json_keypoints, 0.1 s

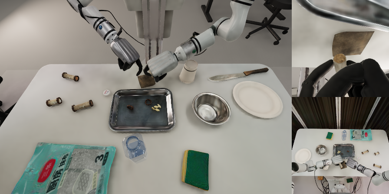R 318 -108 60, -24 5 -97, 43 90 -6, 76, tips -41 78 134, -52 141 140, -39 71 78, -49 76 61, -64 78 50. L 331 3 45, -46 -36 -81, 42 -89 16, 20, tips 19 96 118, 42 115 141, 33 73 79, 47 77 69, 61 81 58. Camera 719 7 469, -53 -6 -84, -5 100 -4
{"right": {"points": [346.9, -113.6, 176.7, 297.8, -151.0, 63.1, 339.1, -64.1, 57.5], "thumb": [-41.0, 77.8, 133.6], "index": [-51.9, 141.0, 140.1], "middle": [-38.5, 70.6, 77.6], "ring": [-49.0, 75.5, 61.0], "little": [-63.9, 78.3, 49.8]}, "left": {"points": [385.2, 46.6, 142.2, 338.9, -14.6, 47.9, 322.2, 20.7, 41.5], "thumb": [18.9, 95.8, 117.8], "index": [41.6, 115.5, 140.9], "middle": [32.6, 73.3, 79.2], "ring": [47.1, 77.1, 69.1], "little": [61.0, 81.3, 58.4]}}

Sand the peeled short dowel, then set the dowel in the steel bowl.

{"right": {"points": [313.2, -107.0, 151.3, 279.4, -162.5, 36.5, 316.7, -60.1, 28.1], "thumb": [-41.6, 75.4, 135.1], "index": [-51.6, 143.9, 139.9]}, "left": {"points": [378.2, 24.6, 130.5, 326.9, -14.7, 28.9, 320.6, 4.1, 26.7], "thumb": [19.1, 95.5, 118.4], "index": [41.6, 115.3, 140.9]}}
